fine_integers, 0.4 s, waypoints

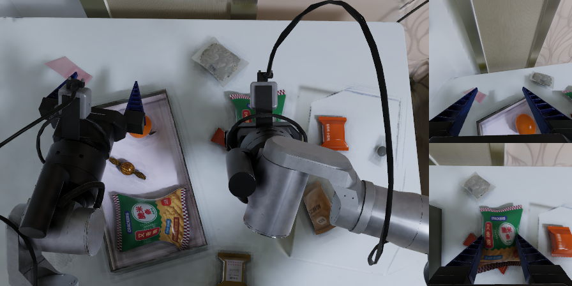R 486 -38 27, 62 4 -79, 5 -100 -1, 62. L 534 232 107, 95 -12 -28, -13 -99 -3, 103. Camera 189 38 913, 28 0 -96, 2 -100 0
48577,-3755,2729,-29460,-774,-10201,6207,53350,23151,10689,24622,-1905,18434,10340

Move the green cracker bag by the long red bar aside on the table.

48569,-3644,8405,-29436,-773,-10229,5643,53350,23151,10689,24622,-1905,18434,10340
